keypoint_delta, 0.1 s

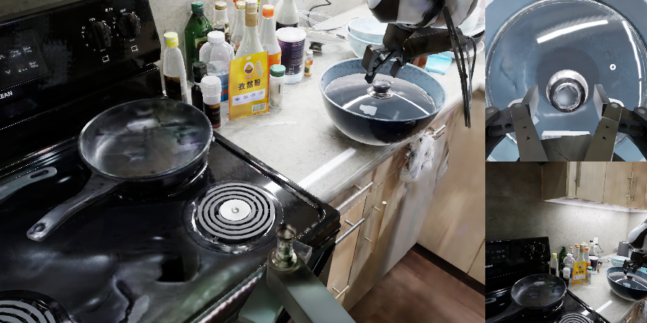R 325 518 958, -11 96 25, 92 0 40, 66. Camera 667, 0 63 78, 100 0 0

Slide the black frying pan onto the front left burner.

R493444479498500495508502493
